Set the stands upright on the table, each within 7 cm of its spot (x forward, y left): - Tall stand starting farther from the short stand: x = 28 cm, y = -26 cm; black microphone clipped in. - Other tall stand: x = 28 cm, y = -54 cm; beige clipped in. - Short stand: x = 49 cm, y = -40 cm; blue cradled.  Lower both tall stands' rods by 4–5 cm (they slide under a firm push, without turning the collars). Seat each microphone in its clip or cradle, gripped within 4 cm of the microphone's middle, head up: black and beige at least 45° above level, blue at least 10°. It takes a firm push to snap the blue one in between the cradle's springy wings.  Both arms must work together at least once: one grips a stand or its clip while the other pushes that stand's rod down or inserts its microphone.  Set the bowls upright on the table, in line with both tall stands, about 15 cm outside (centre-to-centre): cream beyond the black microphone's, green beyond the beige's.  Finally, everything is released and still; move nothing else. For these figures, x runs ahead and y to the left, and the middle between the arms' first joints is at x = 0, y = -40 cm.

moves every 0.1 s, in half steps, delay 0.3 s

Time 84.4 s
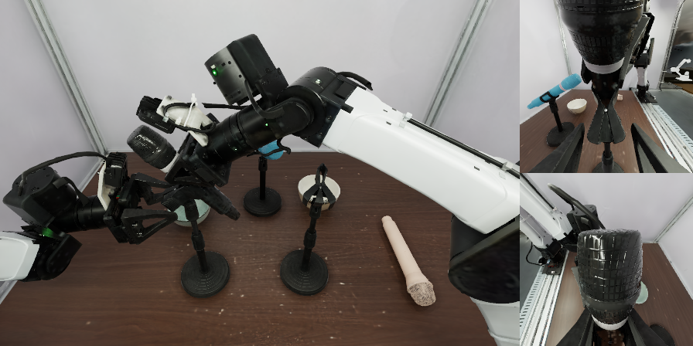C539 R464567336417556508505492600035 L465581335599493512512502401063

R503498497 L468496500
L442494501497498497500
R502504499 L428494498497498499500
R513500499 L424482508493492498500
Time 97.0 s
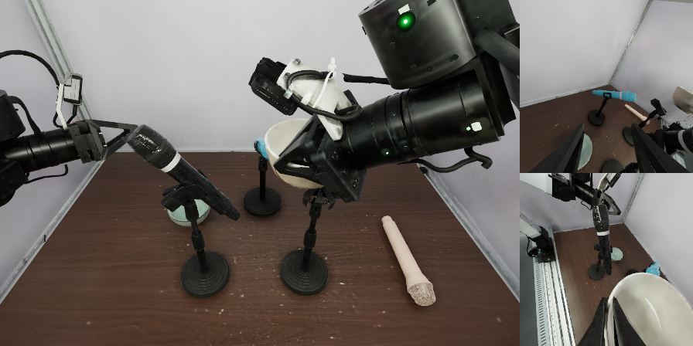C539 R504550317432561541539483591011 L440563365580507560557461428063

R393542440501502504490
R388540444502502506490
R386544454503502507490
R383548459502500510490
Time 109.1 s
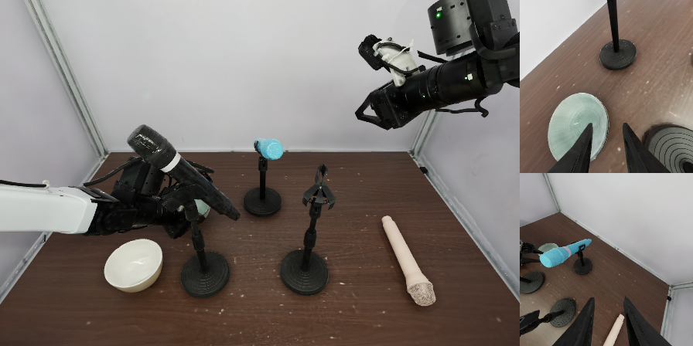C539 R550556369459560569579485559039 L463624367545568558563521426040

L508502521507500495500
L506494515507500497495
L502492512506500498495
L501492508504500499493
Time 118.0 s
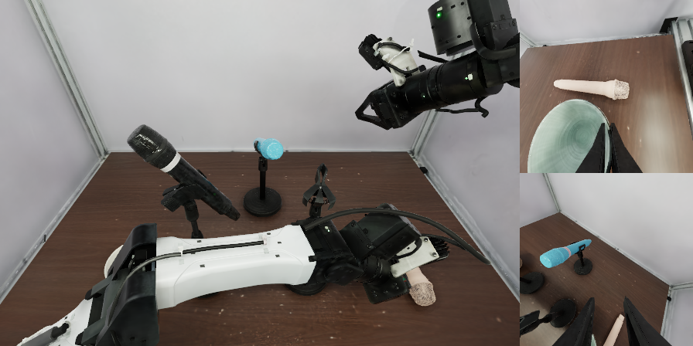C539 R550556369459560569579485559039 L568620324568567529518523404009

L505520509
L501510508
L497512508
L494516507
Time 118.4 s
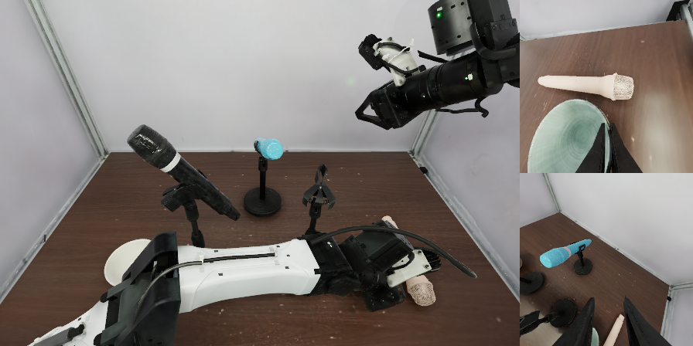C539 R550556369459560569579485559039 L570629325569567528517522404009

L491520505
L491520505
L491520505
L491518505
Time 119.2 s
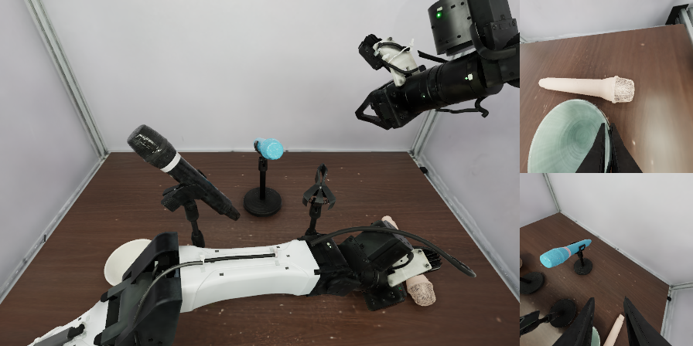C539 R550556369459560569579485559039 L571630326570566528517522404009

L493508498
L493508498
L495508498
L495508498
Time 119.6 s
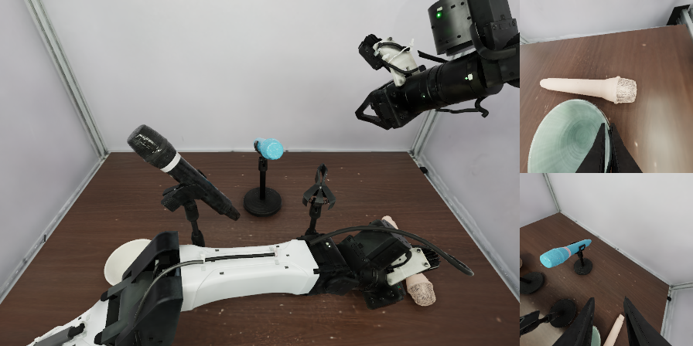C539 R550556369459560569579485559039 L571630326570565528518522404008

L495508498
L495508498
L495508498
L495508498
R512520498494504502500 L495506498500498504532
R524542495486510503500 L495506498500498504532
R544576492474518504505 L495506498500500504528
R558592490466526507505 L502496499
R572612487458534508507 L506490500
R578624480453538507500 L507488502
R578630474452540508507 L504474499
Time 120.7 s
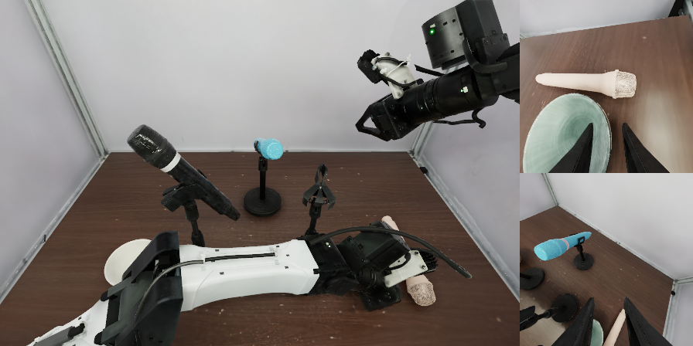C539 R552563368462565566581488558042 L569632326568568527517522404039

R580634469450540509505 L500460494
R581634465448540509505 L491436488503496492500
R579632461449540511500 L484412480505494492500
R576632458449542511500 L476390477509486486506
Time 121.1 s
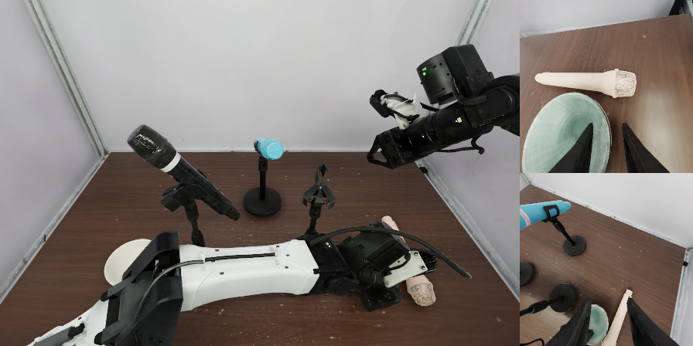C539 R563582366472577557590500544049 L569632326567569527517522404039

R573638457448540509500 L478364483515478477506
R568634459450540509500 L479366478523468465510
R563632463452538508500 L481372479528460457507
R550612468458532508500 L474386482532452449511
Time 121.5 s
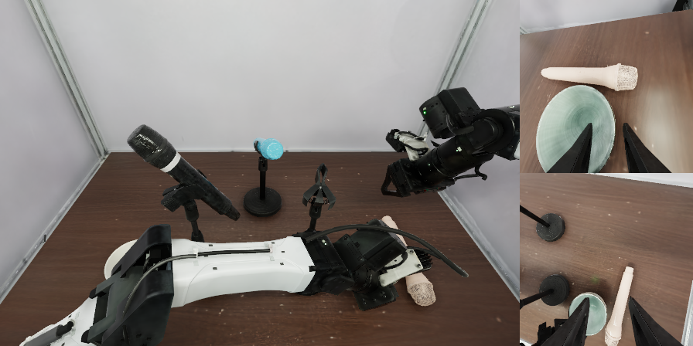C539 R576602361479588542596511525052 L565629326565570530520523405043

R541590473467528509500 L468388489534446444507
R525556482479518506500 L455384496536444439511
R513532489487512505500 L448372499537442434507
R506518493491506504500 L440364500538442432511
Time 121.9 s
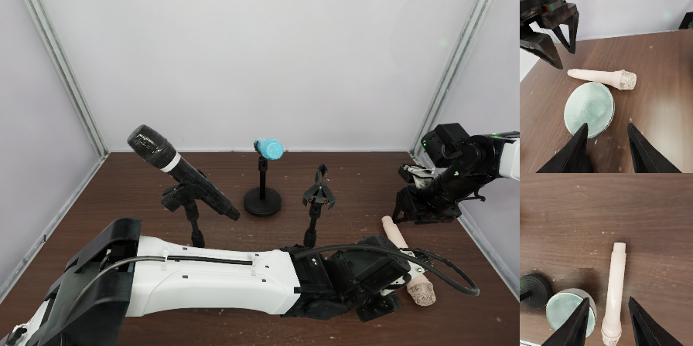C539 R585621355483595526599516505052 L560620321565559548535532412055

R504514494491506504500 L433360498537442430507
R505514492491504504500 L426364497533442431509
R505514490491504504500 L418370498530444435505
R505514492490504502500 L415372501527446438500
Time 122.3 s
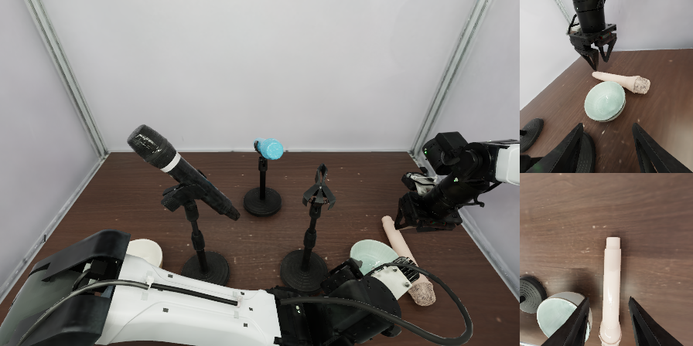C539 R587624354483596523598518500052 L552614319561537570559538429068

R505510490492504501500 L409376503525448443500
R503506490494502500500 L407376510522450446500
R502500493 L406378513519452450500
R502500493 L408382518514456454500
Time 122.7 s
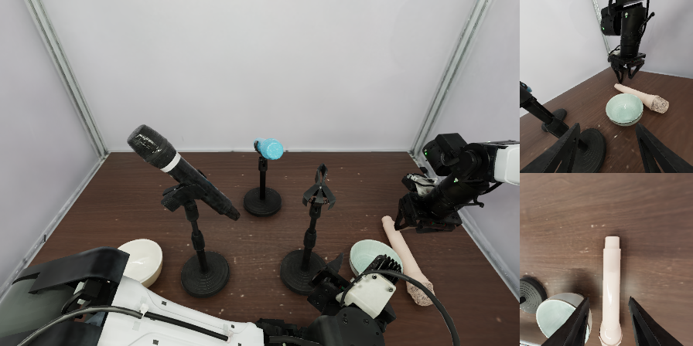C539 R588626354482596521598519498052 L543604318548512587581530450074

R500498496 L410392522512460459500
L421410522509468467500
L433424522507474474500
L452444514504482481500
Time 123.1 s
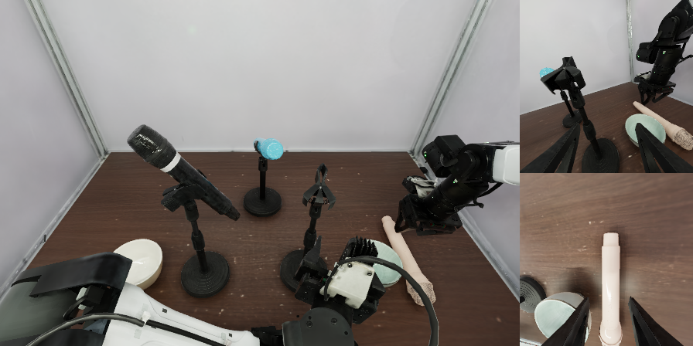C539 R588626353482596520598519497052 L532591321529495595595516472074

L466460511502488489500
L479470506502494493500
L487474501
L490476502
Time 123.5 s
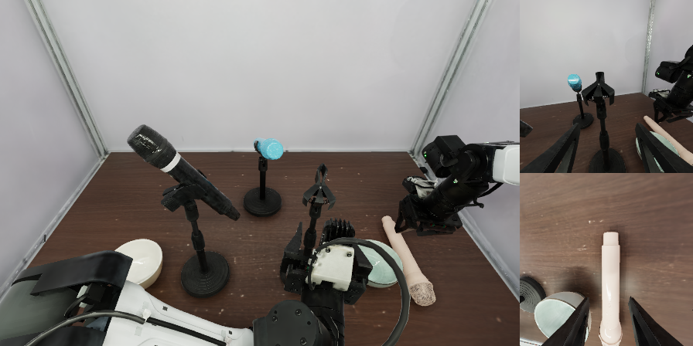C539 R588626353482596519598519497052 L525584323517489598598505484074

L492478501
L494478500
L494480500
L494482500
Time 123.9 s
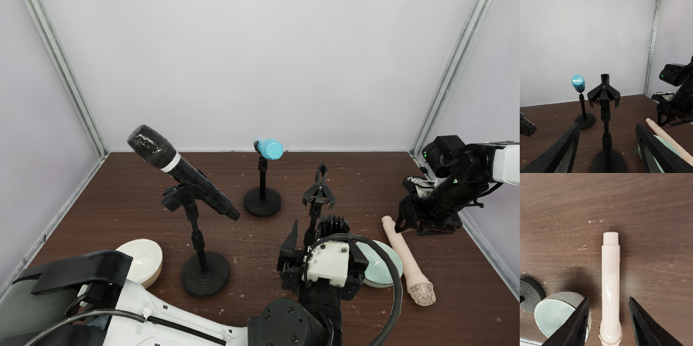C539 R588626353482596519598519497052 L524583323515489598599504485074

L496488501
L498496501
L501504502
L502508499
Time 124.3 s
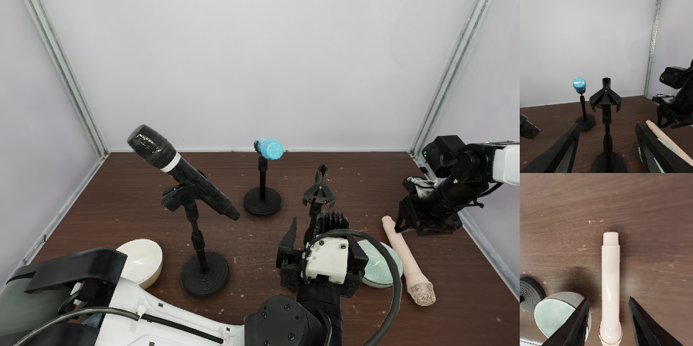C539 R588626353482596519598519497052 L523580323515488598599503486074

L502508499
L502506499
L502506499
L502506499
L502506499
L502506499
L502506499
R499510503 L504500509499502503500
R500522504 L504494522499504503500
R498540505 L507488540499506503500
R496556506 L508478555500510500500
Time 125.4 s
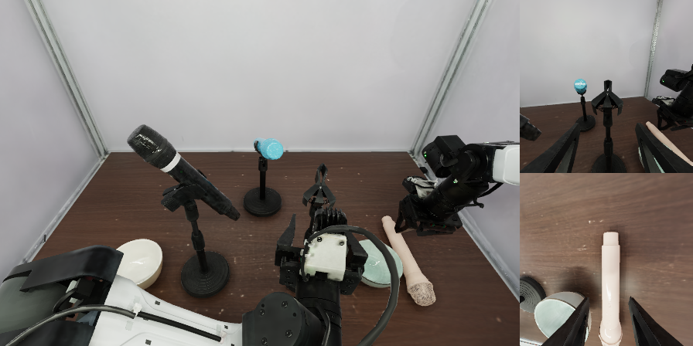C539 R588626353482596519598519497052 L522579324514488598599502486074

R494572502 L511474556499510498500
R495580504 L515478550499510498500
R496572506 L519486531499510498500
R494562507 L521488520499508498500
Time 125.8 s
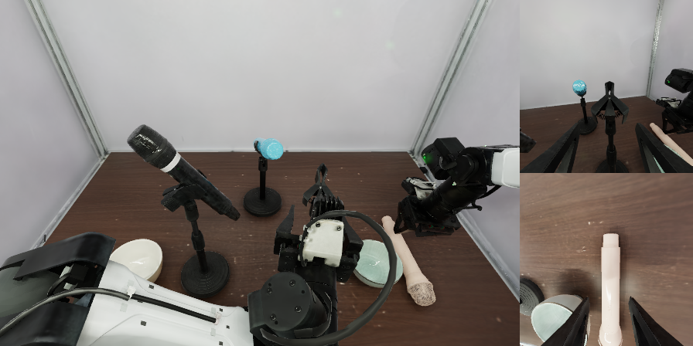C539 R588629354482596520598519497052 L522579330515489598599504486074

R494546507 L518482508500506494500
R493540505 L514478503501506491500
R494534500 L511478500501504491500
R494530496 L509482501502504493500
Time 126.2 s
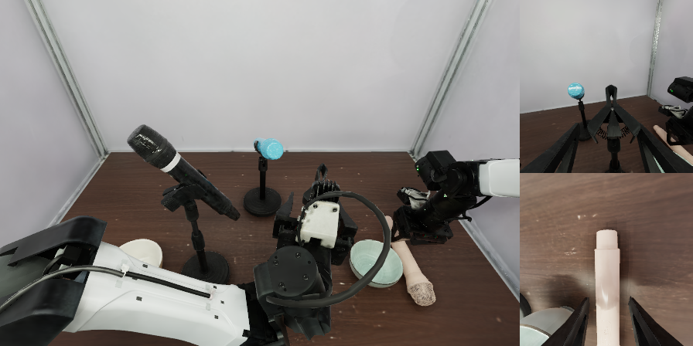C539 R588636354482596520598519496052 L523579336517490598598507484074

R495528493 L507482502502502493500
R495528491 L507482502502502493500
R495528491495500498496 L505482502502502493500
R495528491 L504488500
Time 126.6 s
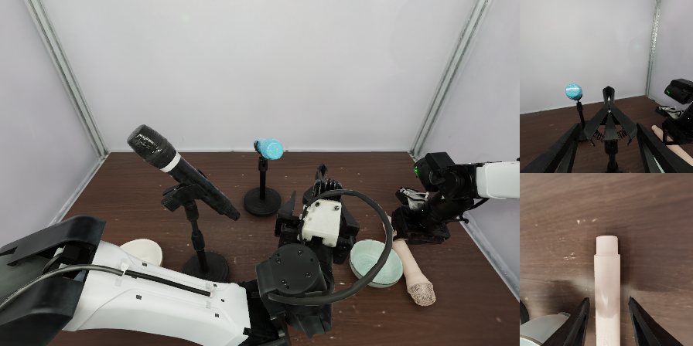C539 R588637356482596522598520496052 L524579336518490598598507482074

R496526491495500498495 L503496501
R498516494
R500504500500500500460
R501500504500500500460
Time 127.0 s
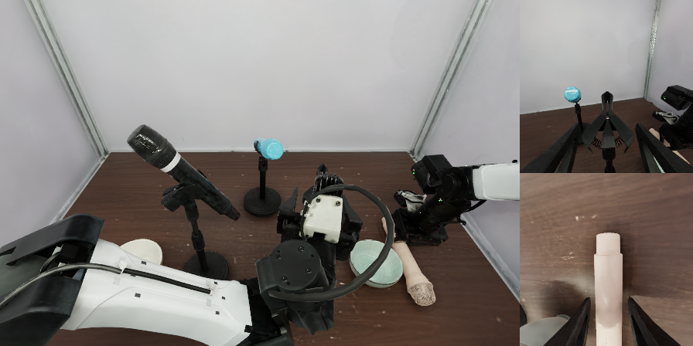C539 R587640355482596520598519496049 L525577336519489598598504481074

R501498502500500500466
R501498502500500500468
R501498502500500500468
R501498502500500500468
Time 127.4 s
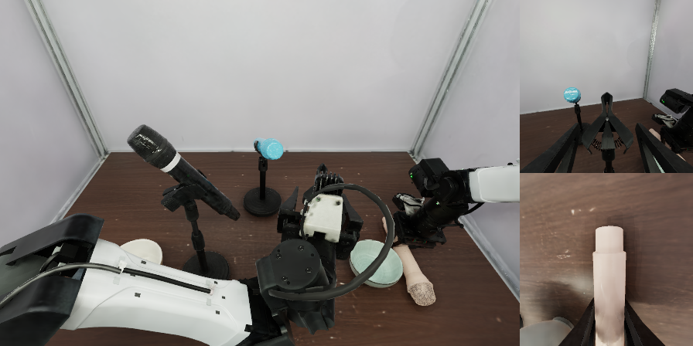C539 R587641354482596519598519496032 L525576336519489598598504481074

R501476502
R501454504
R501432504
R500416506
R501416502
R501422497
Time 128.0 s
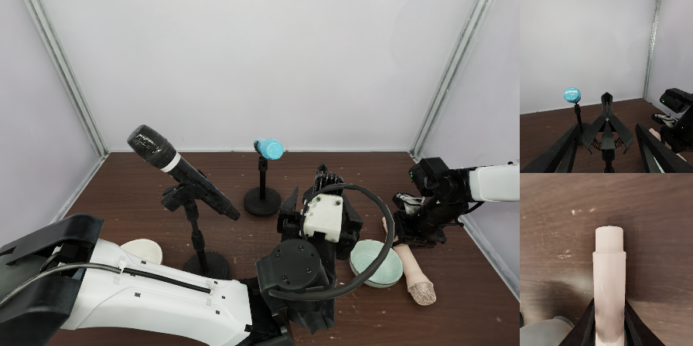C539 R587640354482597518598519495032 L525576336519489598598504481074

R502442493
R501450491
R502454493
R501450497
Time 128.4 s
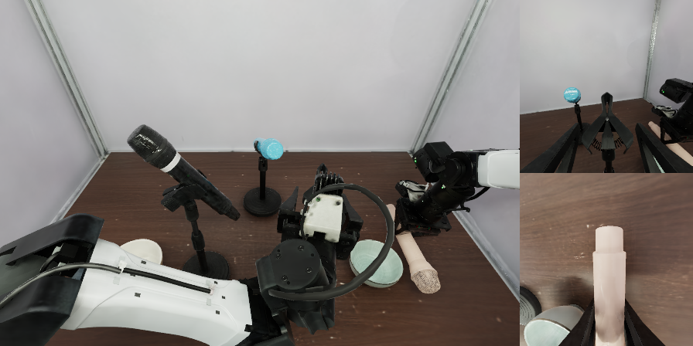C539 R586631356482596519598519496032 L525576336519489598598504481074

R500446500
R500446500507500502490
R502448499
R500448500
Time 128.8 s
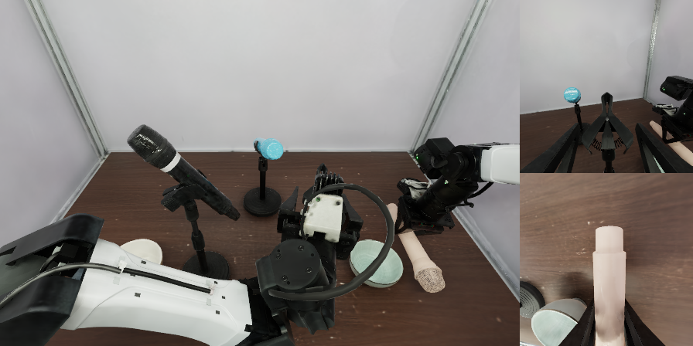C539 R586629355482597517598519495032 L525576336519489598598504481074

R500454500
R500460500
R502466499
R500468500
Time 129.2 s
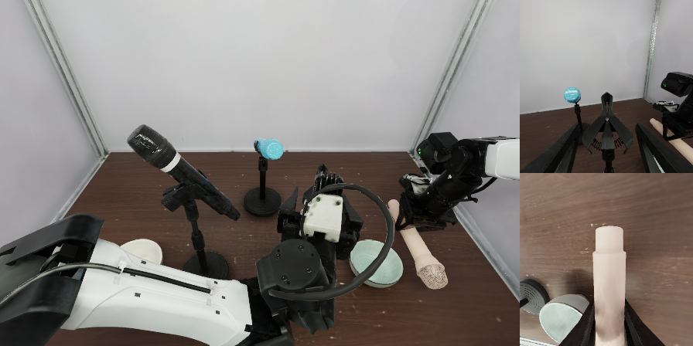C539 R586626355482597518598519495032 L525576336519489598598504481074

R501468502507500502490
R501470504507500502490
R501480504
R501494502
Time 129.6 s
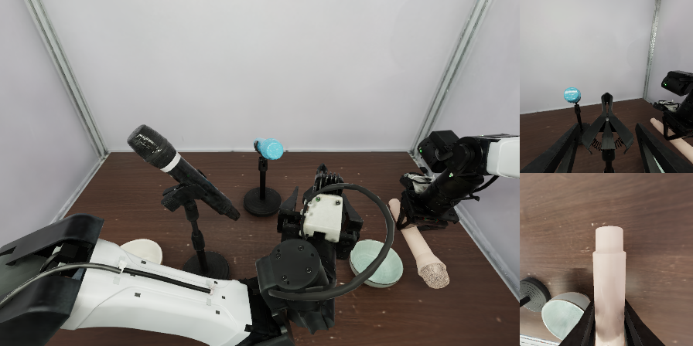C539 R587624355482597518598519495032 L525576336519489598598503481074

R501504497
R501506497
R502506499
R500506500
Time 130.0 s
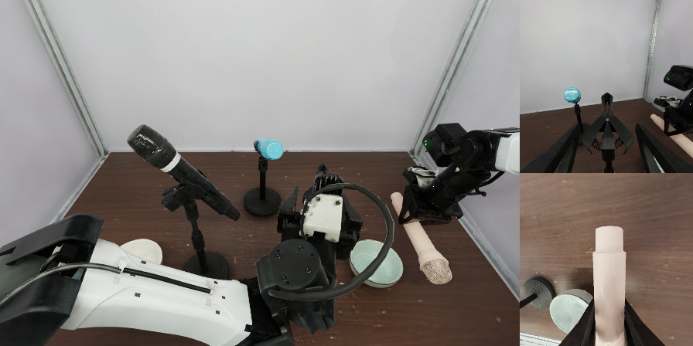C539 R586620355482596520598520496032 L525576336519489598598503481074

R500506500
R500506500
R500506500
R500506500
R500506500
R492494501493504505490 L499502498498498501500
R481482501488510513490
R464462501479518523490 L500502500
R449444501472526534490 L497502499
R433432494463530542490 L498504501
R425430484456534547490 L498504501
